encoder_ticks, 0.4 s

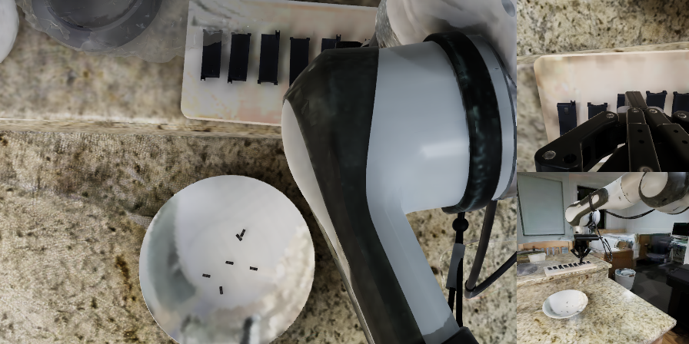R joints 2 35 8 -75 -5 111 16, 720 100 160, 0 0 -100, 10 100 0, 2. Camera 554 222 803, 12 1 -99, 3 -100 -1
2067,2449,2143,1191,1996,3312,2232,2

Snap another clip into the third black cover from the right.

2065,2454,2142,1204,1994,3305,2231,1
